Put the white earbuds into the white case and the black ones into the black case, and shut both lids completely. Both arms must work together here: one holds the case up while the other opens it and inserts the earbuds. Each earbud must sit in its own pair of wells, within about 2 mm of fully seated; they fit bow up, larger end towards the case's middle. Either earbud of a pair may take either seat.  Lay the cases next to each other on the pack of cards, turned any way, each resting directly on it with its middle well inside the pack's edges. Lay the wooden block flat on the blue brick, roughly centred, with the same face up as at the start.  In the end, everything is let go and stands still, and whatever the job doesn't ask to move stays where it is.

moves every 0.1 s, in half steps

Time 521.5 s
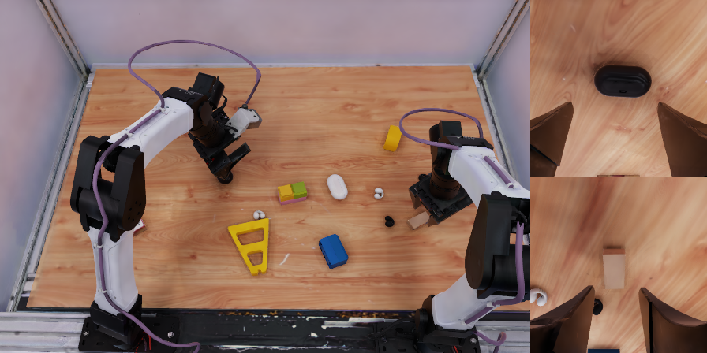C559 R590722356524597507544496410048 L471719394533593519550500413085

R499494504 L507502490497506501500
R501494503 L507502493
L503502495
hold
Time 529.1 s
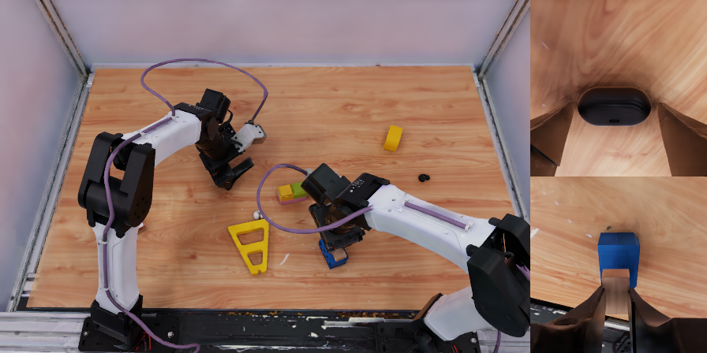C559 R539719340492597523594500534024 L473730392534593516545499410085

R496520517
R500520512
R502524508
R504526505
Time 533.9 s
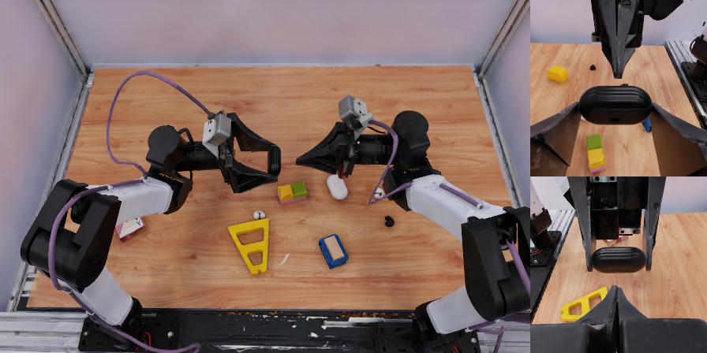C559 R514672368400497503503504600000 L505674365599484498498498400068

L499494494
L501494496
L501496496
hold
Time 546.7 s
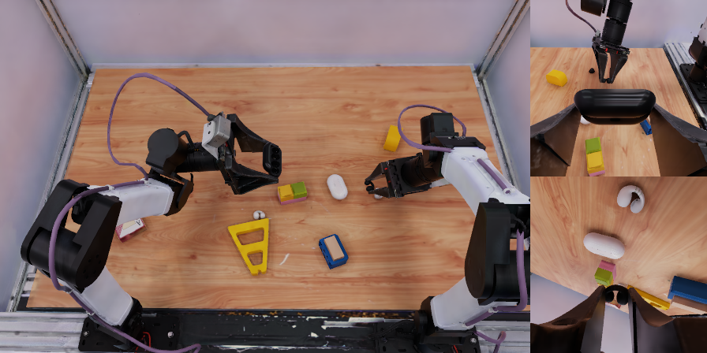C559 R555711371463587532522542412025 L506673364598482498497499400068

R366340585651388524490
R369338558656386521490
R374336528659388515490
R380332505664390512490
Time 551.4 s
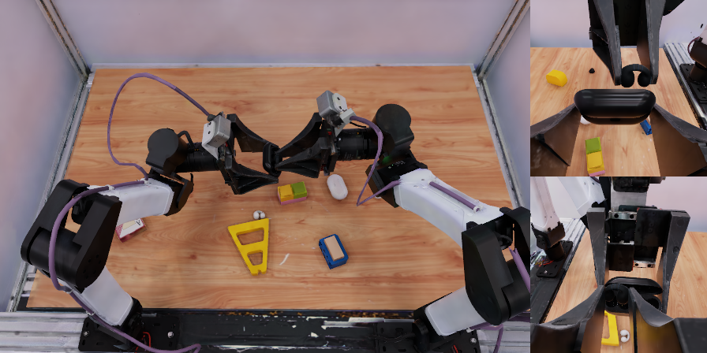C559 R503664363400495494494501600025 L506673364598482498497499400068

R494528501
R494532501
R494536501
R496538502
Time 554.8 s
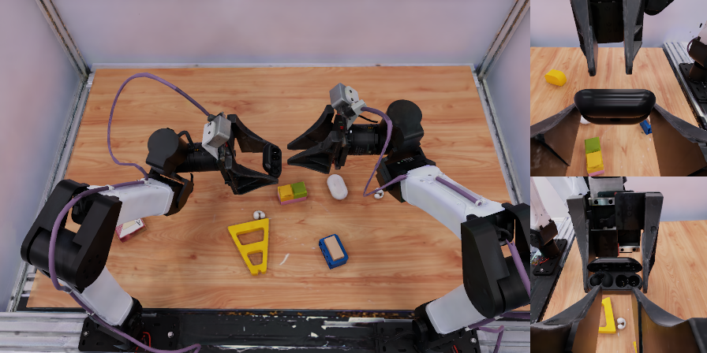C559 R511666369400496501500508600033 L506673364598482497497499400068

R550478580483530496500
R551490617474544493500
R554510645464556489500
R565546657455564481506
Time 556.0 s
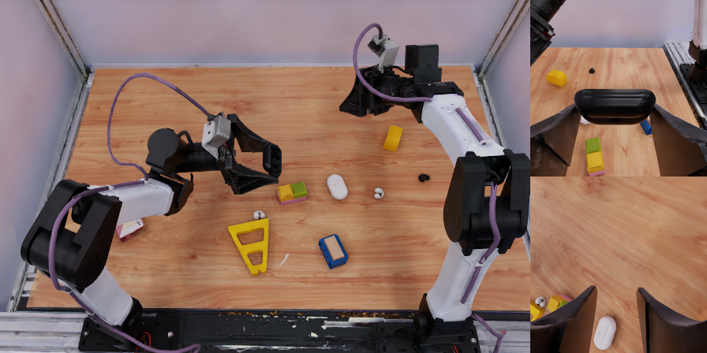C559 R551694416439556556579536550044 L506673364598482498497499400068

R656614466435532431505
R657604435432522429505
R657592416429516430500
R654578395425506432500
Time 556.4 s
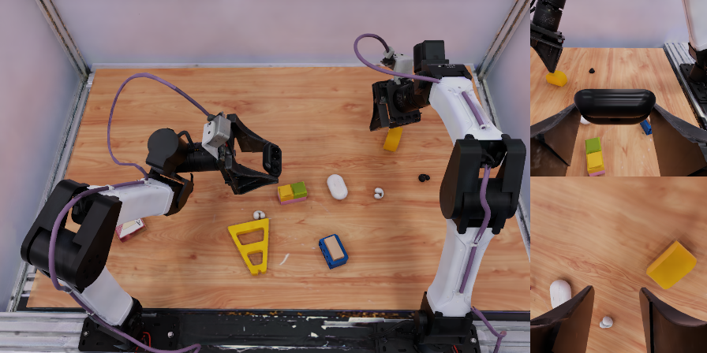C559 R573709410468586539593522528049 L506673364598482498497499400068

R654566381422500433500
R638558380424492441500
R621550383428488449500
R589546408446486462500
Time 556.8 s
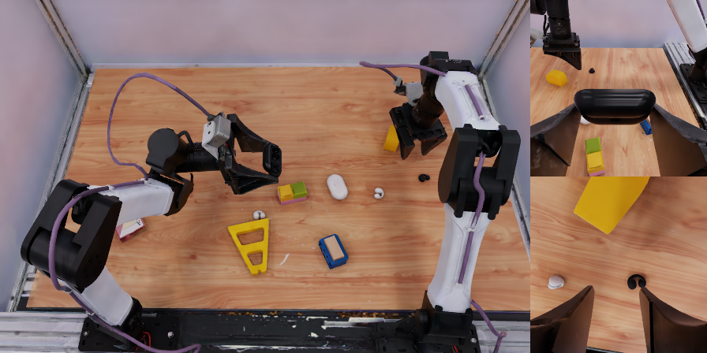C559 R592720396493600506597505524049 L506673364598482498497499400068

R562544431461488475500
R538522460479490484500
R523510472487492491500
R514504478491494496500
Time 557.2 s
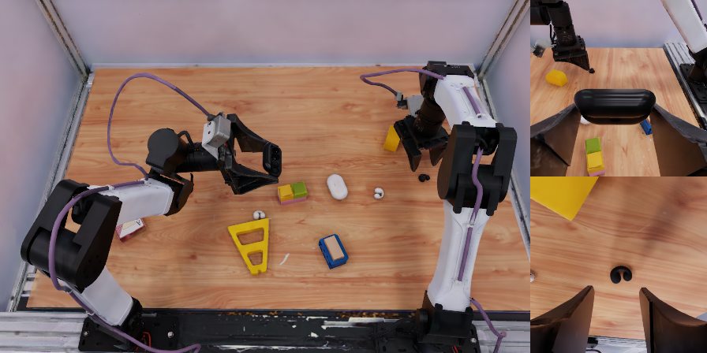C559 R597723392501600498596500527049 L506673364598482498497499400068

R511502479492496497500
R509502479492498497500
R509502479491498499500
R506500483493498500500
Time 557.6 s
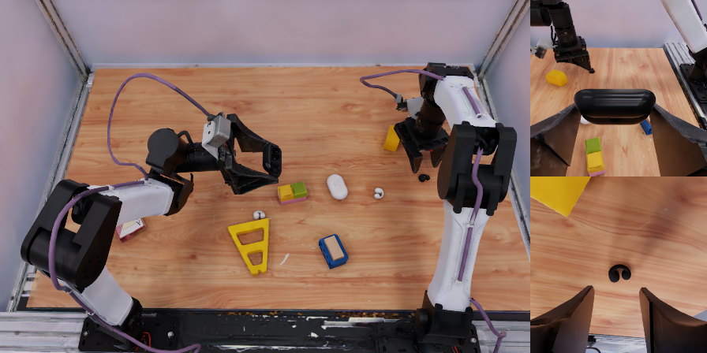C559 R598724391502600496596500528049 L506673364598482498497499400068

R506498487
R503498492
R499500494
hold
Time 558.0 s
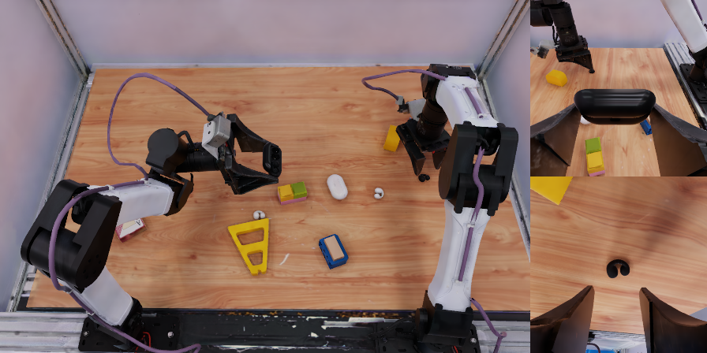C559 R599724389502600494596500529049 L506673364598482498497499400068

hold
R498498503
R498496503
R498496503
R498496503
R498496503
R498496503
R498496503
R502508501503494499500
R503520499503488499500
R504520501503488499500
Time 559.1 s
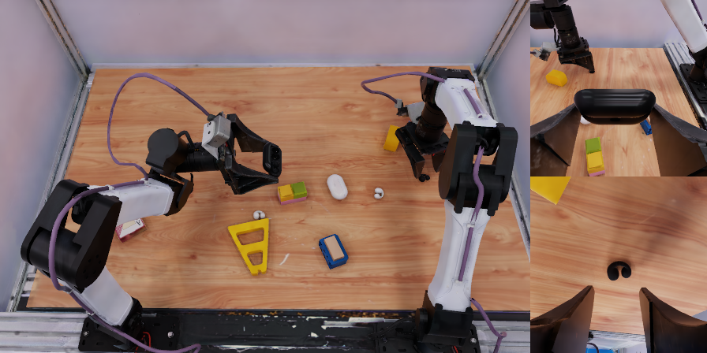C559 R599726388501600492595501531049 L506673364598482498497499400068

R504520505503490499500
R504516512506494499500
R502518511506496499500
R503518507
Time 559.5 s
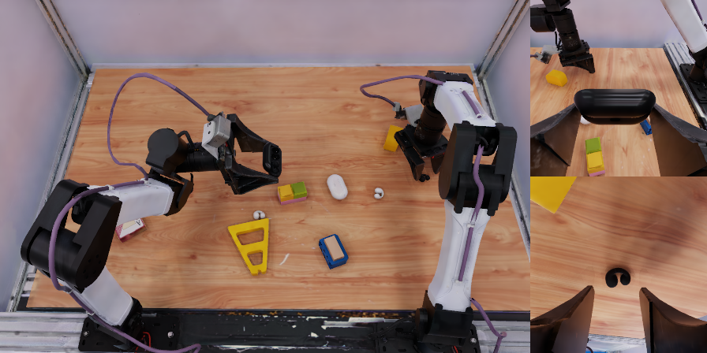C559 R599728388502600493594501533049 L506673364598482498497499400068

R502520504
R504522505
R502524504
R504524505
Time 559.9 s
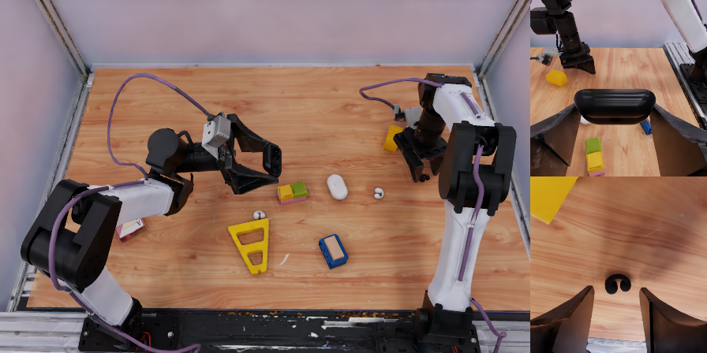C559 R599730388502600493594501533049 L506673364598482498497499400068

R501520506
R501516506
R502514504
R502514501
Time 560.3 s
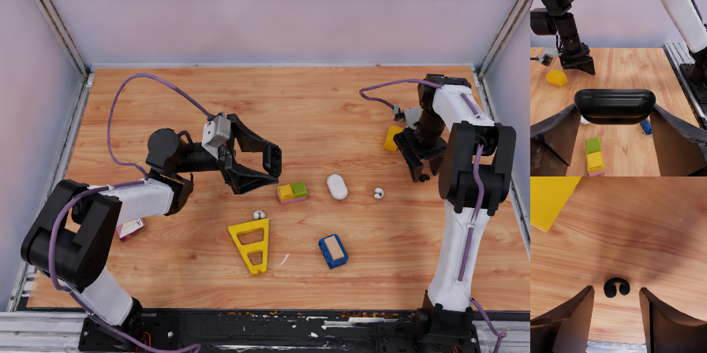C559 R599730389502600494594500534049 L506673364598482498497499400068

R502514501
R502512501
R502510501
R502508501
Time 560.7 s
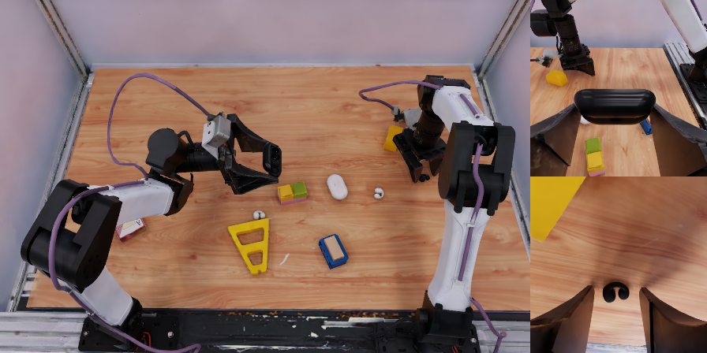C559 R599731389502600494594500534049 L506673364598482498497499400068

R501504498
hold
hold
R500500500500500500460
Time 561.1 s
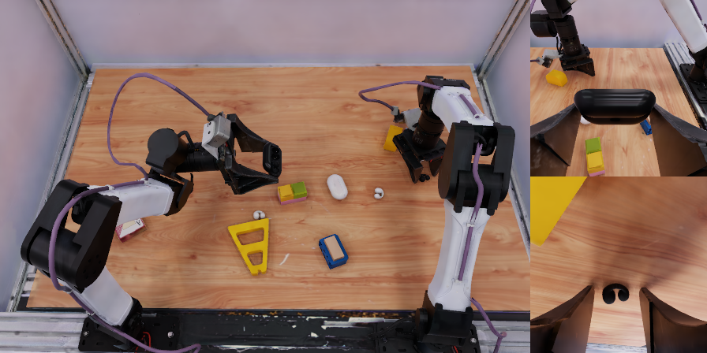C559 R599732389502600494594500534044 L506673364598482498497499400068

R500500500500500500460
R498500499500500500462
R498500499500500500476
R497500498499500502476
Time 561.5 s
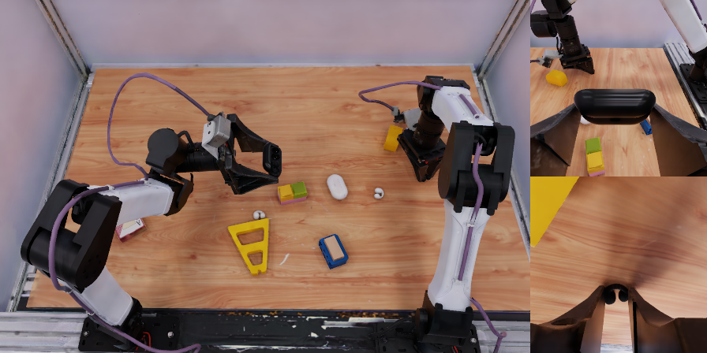C559 R600732389503600494594499534026 L506673364598482498497499400068

R498500499499502502476
R498464499
R498426499
R492400505503502502490
R488380514509502504490
R457386534529506514490
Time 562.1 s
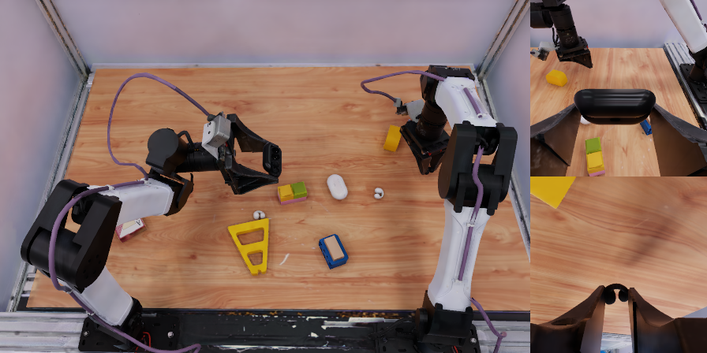C559 R599724390502600494594500534026 L506673364598482498497499400068

R427388553545512527490
R388390580564514541490
R360386605580514552490
R340386610587510564490
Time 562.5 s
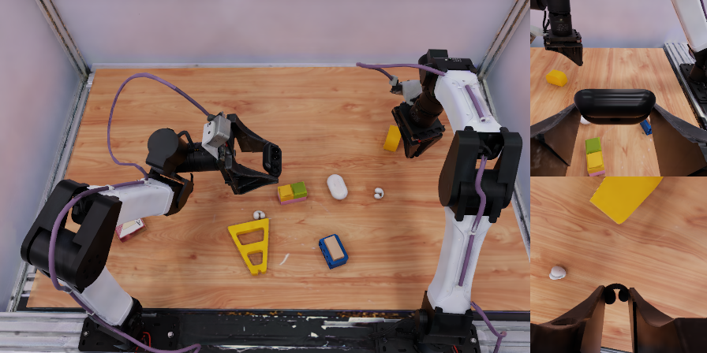C559 R586715398488598515595507531026 L506673364598482498497499400068

R333384611587504571490
R329368601588496577490
R327350593589490579490
R327330564585480582490
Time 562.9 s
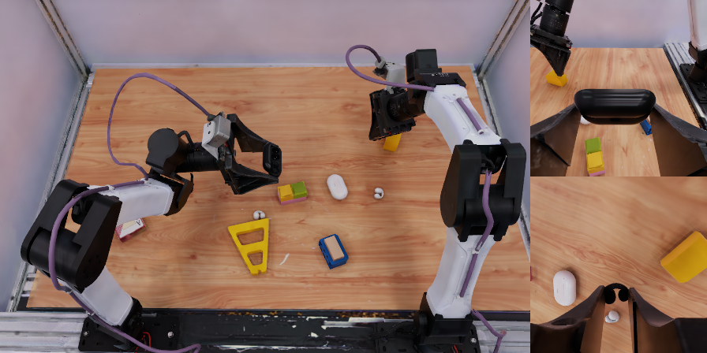C559 R564708407460581543590525536026 L506673364598482498497499400068

R327312545585470582490
R334300509584460581490
R341296480580452578490
R353302440576444574490
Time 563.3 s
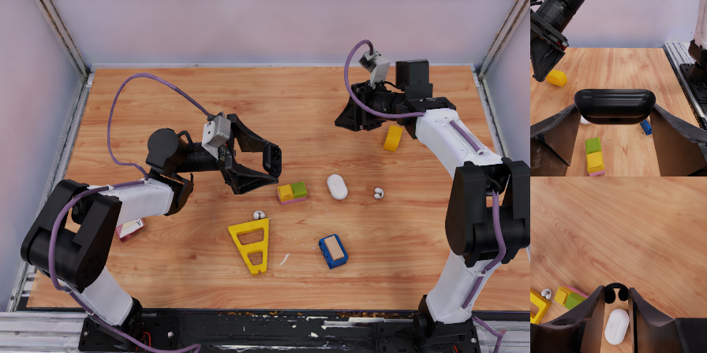C559 R541694407431549554572540556026 L506673364598482498497499400068

R364302416573438567490
R382316385572434559490
R394328362569430552490
R415350349564432544490
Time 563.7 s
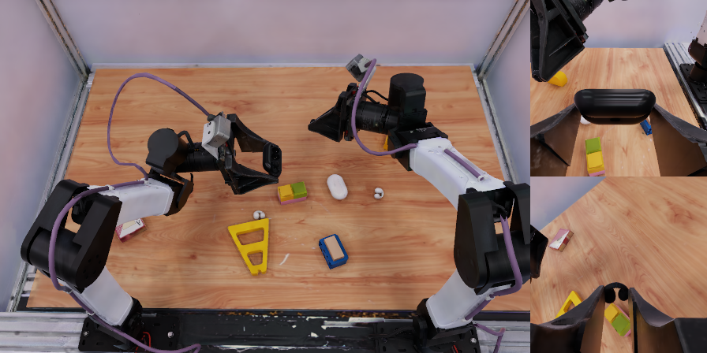C559 R523679393410516540543540581026 L506673364598482498497499400068

R430368347561434538490
R446392367552444529490
R456412385545454522490
R458432422535470516490
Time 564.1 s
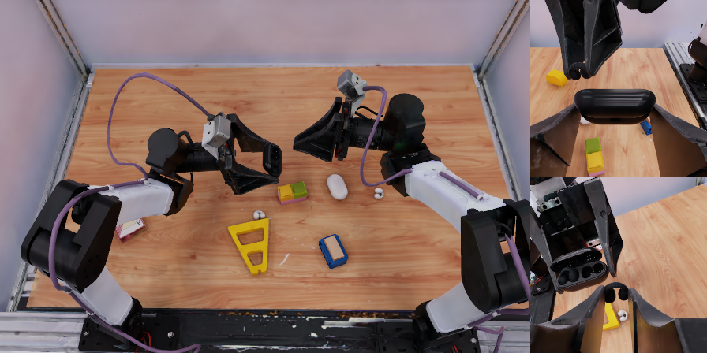C559 R513670377402499518517529594026 L506673364598482498497499400068

R456446450528482511490
R461456472521490509490
R467464485517496506490
R480466494513500506490
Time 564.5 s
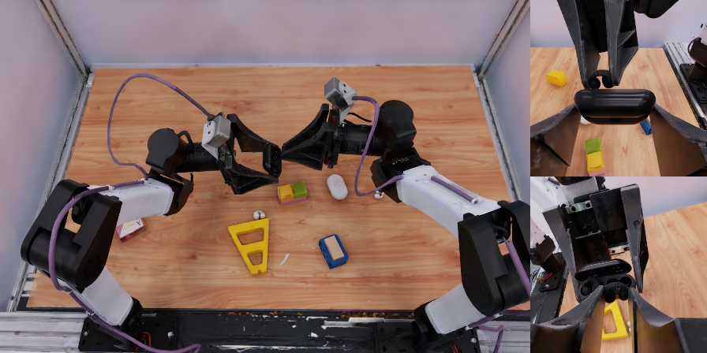C559 R507669371401497510508524597026 L506673364598482498497499400068

R489468502513502506490
R496468507513502506490
R497468505513502506490
R497468505513502506490
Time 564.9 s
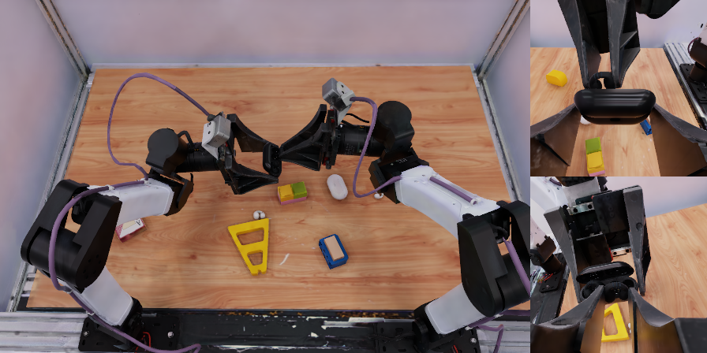C559 R506668371401496509508524597026 L506673364598482498497499400068

R497470505511502505490
R497472505511502505490
R497474505509502504490
R498476503507502504490
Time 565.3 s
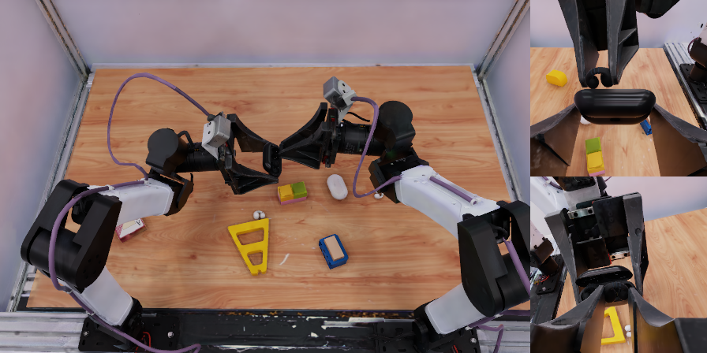C559 R506666372401495510509521597026 L506673364598482498497499400068

R499482502
R500490500
R501494498
R501496498
